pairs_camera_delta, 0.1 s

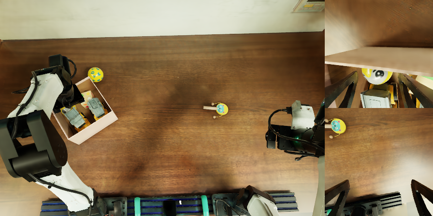R 374 91 605, 13 10 99, 99 8 -13, 95. L -376 -10 786, -34 33 88, 77 -44 46, 65. Camera 792, 0 -36 -93

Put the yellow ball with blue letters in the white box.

R: position x=+0 y=+0 z=+0 | L: position x=-3 y=-27 z=-51 rotation rx=+0.4 ry=-0.7 rz=+0.9 grip=+1
